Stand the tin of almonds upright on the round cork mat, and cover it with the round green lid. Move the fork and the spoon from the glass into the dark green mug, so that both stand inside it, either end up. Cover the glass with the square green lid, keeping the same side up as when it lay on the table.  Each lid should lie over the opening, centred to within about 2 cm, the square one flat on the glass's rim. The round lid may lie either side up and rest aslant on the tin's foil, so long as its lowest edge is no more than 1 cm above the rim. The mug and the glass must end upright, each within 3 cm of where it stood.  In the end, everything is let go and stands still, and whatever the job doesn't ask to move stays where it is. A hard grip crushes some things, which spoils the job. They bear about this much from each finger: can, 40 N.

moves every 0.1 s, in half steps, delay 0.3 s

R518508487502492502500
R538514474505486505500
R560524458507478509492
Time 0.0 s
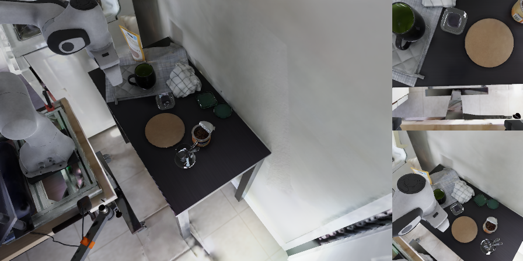C560 R424689416499600501549501413078e325603359

R579532447508474511492
R590538441508470513500
R594542443506470513496
R596544442504468514495
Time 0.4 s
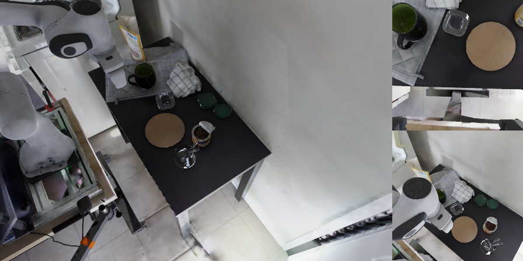C560 R427690413497600505555505416068e327603359

R594544445504468514500
R595542447504468514500
R593542449506468513494
R592540453508468513494
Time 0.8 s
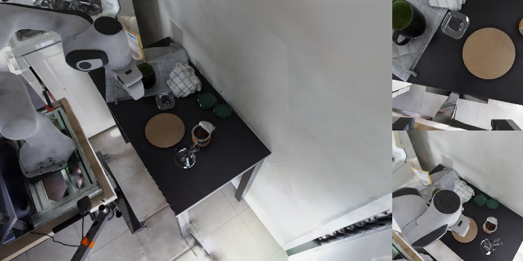C560 R439694404491599510566513426061e338599361

R590540457508468515494
R588540458508468515500
R588540458509470517500
R588540458509468517500
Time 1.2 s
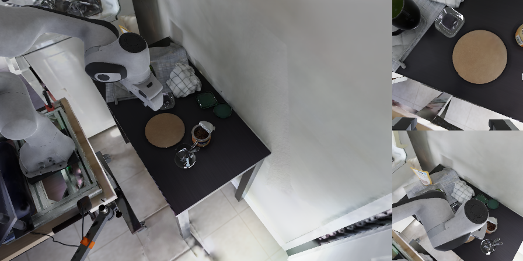C560 R449698395487598512575518436055e350597366

R588540456509468517496
R590540455509468517500
R590542453509468517492
R591542449509470517500
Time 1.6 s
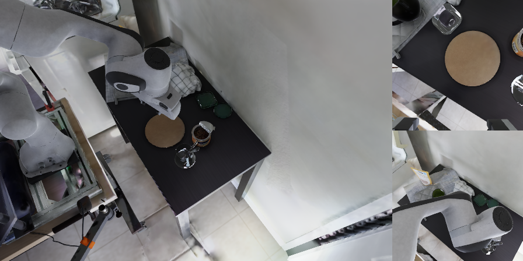C560 R462703387479597514584525451052e367597373

R591542445511470517500
R590542443511470517496
R592542443511468517500
R591542447511468517500
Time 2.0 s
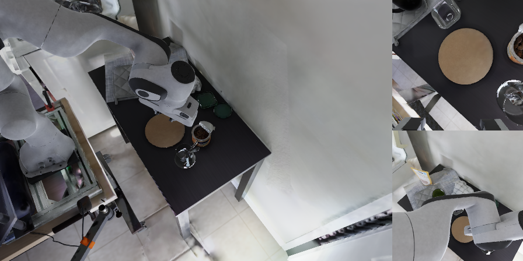C560 R474707380472595515589532466041e382602379

R591542451513466516496
R592544453515464518500
R581540461515470516500
R577544461514470514505
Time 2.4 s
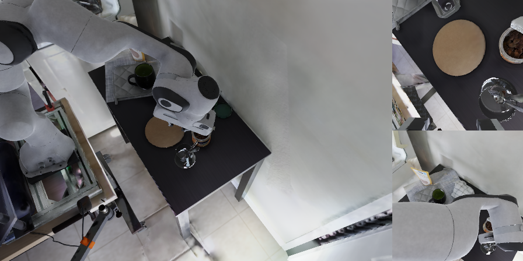C560 R485711371464592514591538481035e398610383

R571546464512472514500
R557538477512478510500
R546542485507486509500
R537544492505492505500
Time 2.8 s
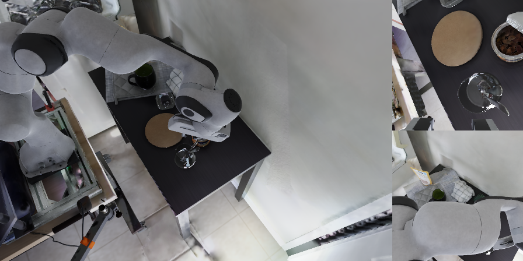C560 R495716364456589512590544498029e411620383

R530544495505496505500
R524540496505498503500
R520534497507500503500
R518530497507500503500
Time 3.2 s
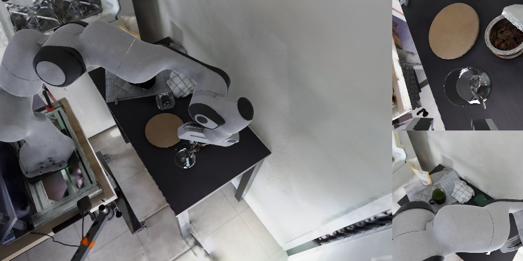C560 R501721361453588510588547505028e419629381

R516526497507500503500
R516526497
R514526498
R512524498
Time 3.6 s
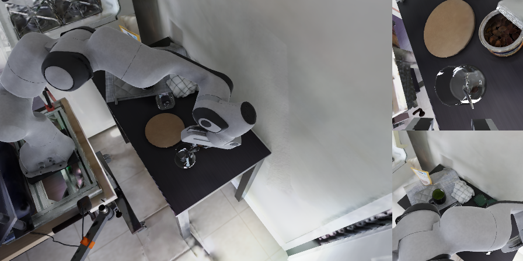C560 R503726361452587510588547505028e421633381

R510520500
R508514501
R506510501
R506508501
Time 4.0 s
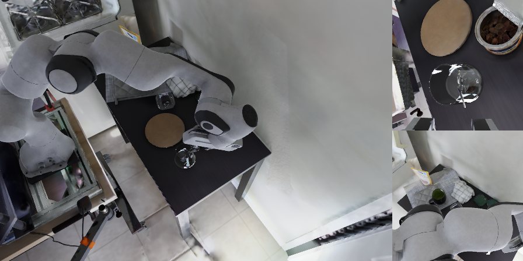C560 R505728360452587510588548505028e423635381

R504506501
R504508501
R504506499
R502504500
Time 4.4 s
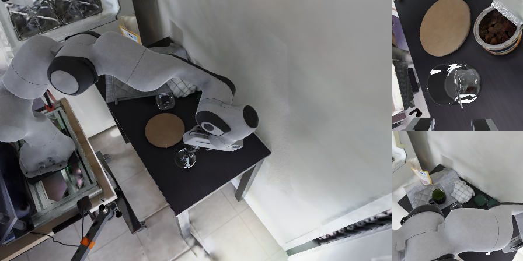C560 R505729360452587511588548506028e424636380

hold
hold
hold
hold
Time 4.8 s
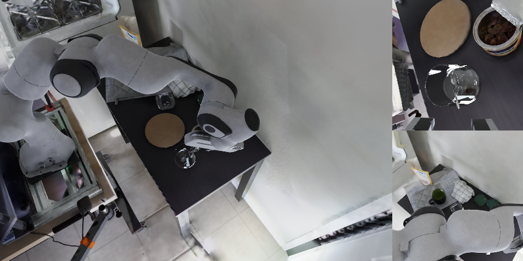C560 R506730360451586513587548507028e424637379

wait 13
R493508505500496500500
R487516508500492502500
R478534514501488504500
R472548517501484504500
R468558513498486502500
R467564507496490501500
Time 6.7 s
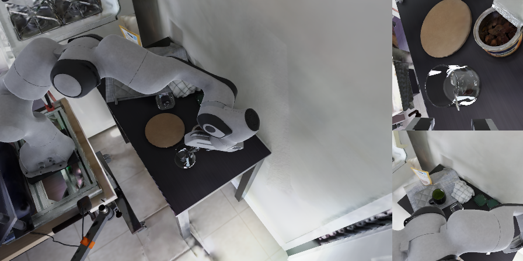C560 R505730360451586513587549507028e425637380

R476548500496492501500
R485530496496492499500
R495514493496494499500
R501506494495494497500
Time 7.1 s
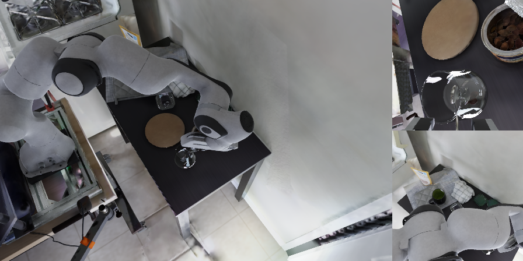C560 R501737363448585512585551512028e425638381

R501504494495494497500
R501504494495494497500
R499502496496494499500
hold
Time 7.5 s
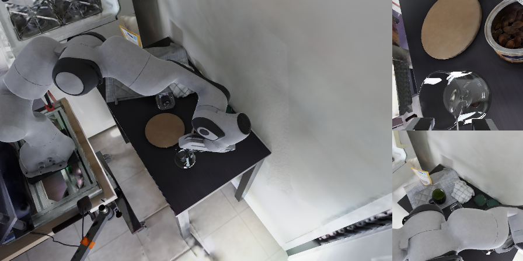C560 R499740363448584513585551512028e424638382

R498500500498498500495
R500500500500500500495
R500500498500500500493
R500500498500500500493
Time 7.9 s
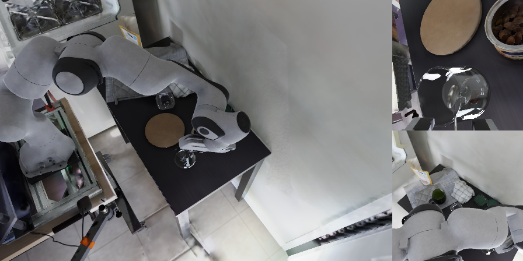C560 R499740363448585509585551513026e424637382

R500500498500500500495
R500500500500500500495
R500500500500500500495
R500500500500500500496
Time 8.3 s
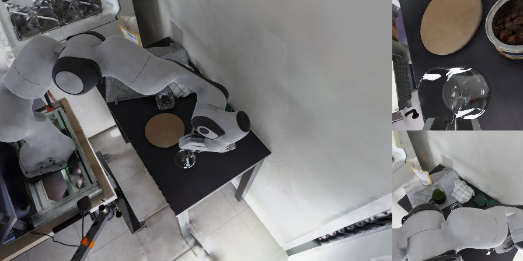C560 R499740363448585509585550514010e424637382

hold
hold
hold
R498494500499502494506
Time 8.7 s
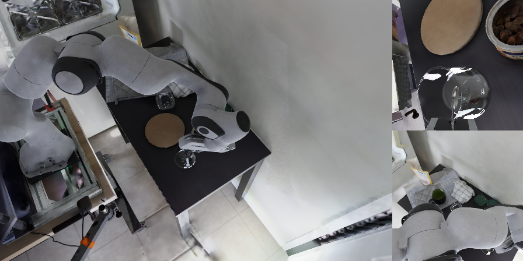C560 R499740363448585509585550514003e424637382

R494486501498502488500
R488472504495504479500
R481460507494504473500
R471446511493504467500
R463436510493506467500
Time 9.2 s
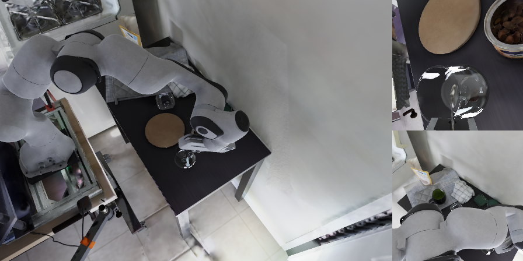C560 R500740362451587509587548513003e423635382

R457426511492508465500
R453420509492508465500
R455414509493508469500
R455408509494508473500
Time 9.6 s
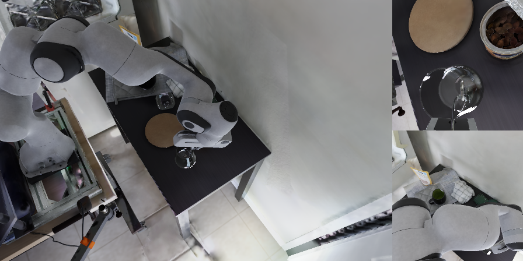C560 R499735363464593506593535513003e416626383

R459406509494510477500
R464406506496510476500
R462400526497512478500
R457394549497514480500
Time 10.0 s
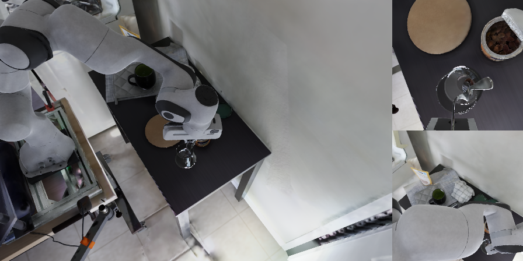C560 R493722365482598503598518511003e400611383

R450384571497518482500
R447376585497518480500
R459408561500516486500
R471442535501512492500
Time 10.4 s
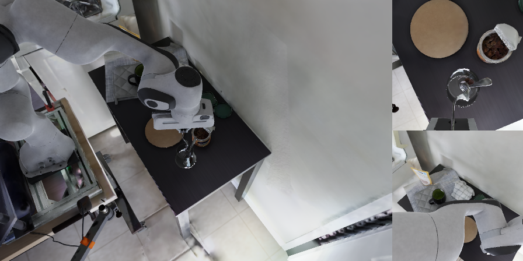C560 R488708369492600501599508508003e386603379

R485476506502510498500
R496498490500510502500
R504504489498510502500
R506502489498510502500
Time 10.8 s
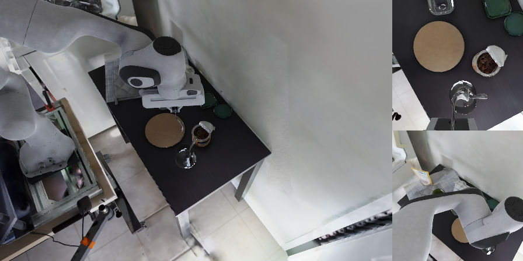C560 R483694379500600501600499505003e372598375

R509500491498508500500
R509500493
R510500496
R508500499
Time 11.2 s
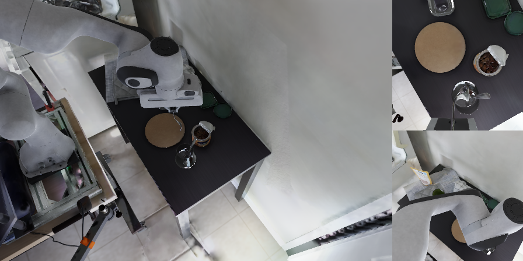C560 R481694379500600501600500502003e370598375

R508500501
R508500501
R506500501
hold
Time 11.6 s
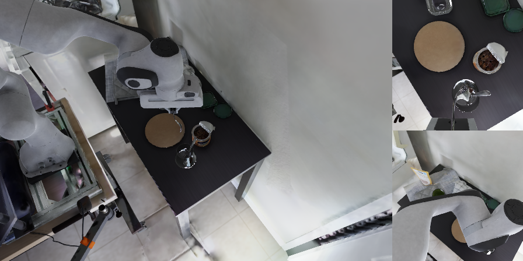C560 R482694378500600501600500500003e370598374

hold
hold
R496498503
R496498503
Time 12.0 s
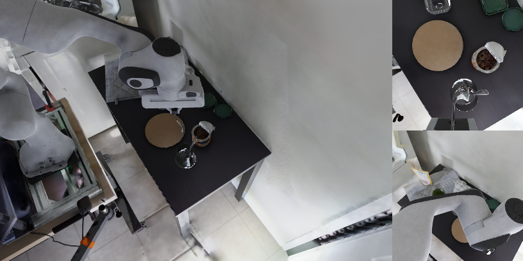C560 R483695378500600500600500500003e372598375

R496498503
R496498503
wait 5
R487498520
R474498541500500498500
R460498565501500496500
R446498581501500494500
R439496587503498491500
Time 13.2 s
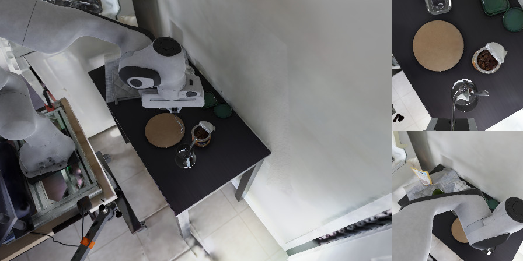C560 R483695379500600500600500501003e371598375

R435496585502500488500
R434496583504500487500
R436498579504500487500
R436500579504500487500
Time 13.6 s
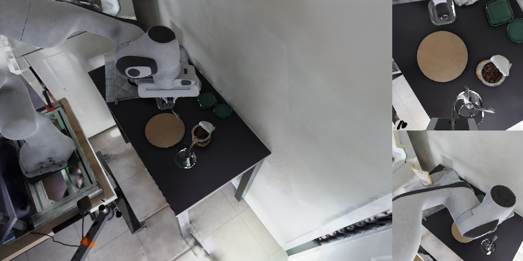C560 R478695390500600499600500501003e368597375

R438500579502500488500
R440500578502500488500
R440500580502500488500
R440500580504500487500
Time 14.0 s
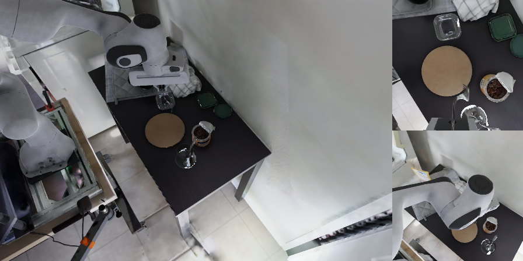C560 R470694403504600499600496501003e362597374

R441500576504500489500
R439500576504500489500
R441500576502500489500
R443500576502500488500
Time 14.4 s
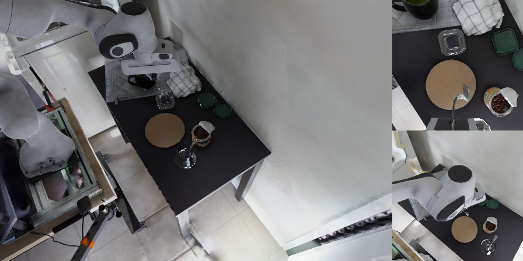C560 R464694415508600499600492501003e358596373

R443500576502500488500
R441502576504500487500
R443502574504500489500
R443502574504500489500
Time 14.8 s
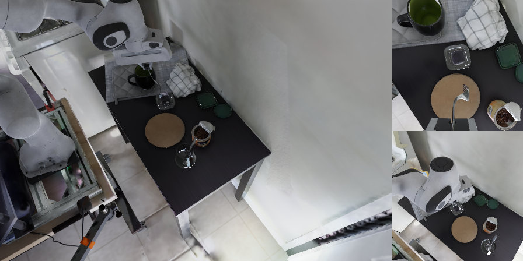C560 R455694429511599499599489501003e356596374

R445500574502500489500
R447500573502500489500
R447500575502500489500
R447502577504500489500
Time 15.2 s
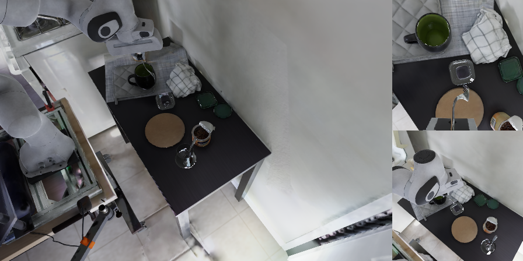C560 R448694441515599499599485501003e354596375

R452502579502500489500
R454504580502500489500
R457506584502500489500
R461508585502500489500
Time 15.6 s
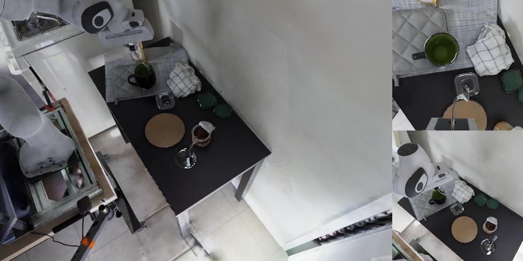C560 R440694453519598499598481502003e353596377

R470536578503500493500
R476566569
R487580557
R496592539
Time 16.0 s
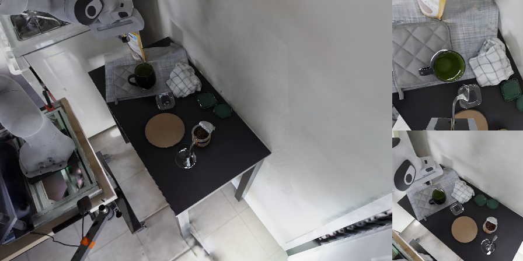C560 R432693463524597500597476502003e352596378

R502594526
R507598517
R508604511
R509580505
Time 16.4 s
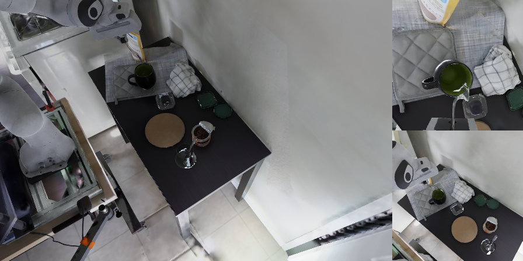C560 R428702471526597500597474502003e357597385

R512584500
R516582499
R516570499
R514570500
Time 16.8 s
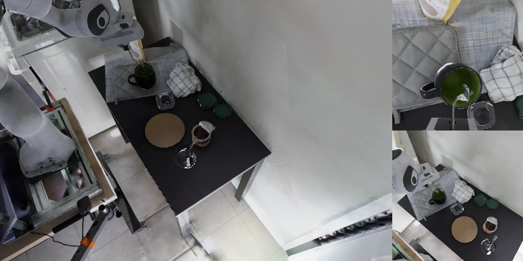C560 R429714473526597499597474502003e364598392

R512564502
R513558504
R513550504
R513544506
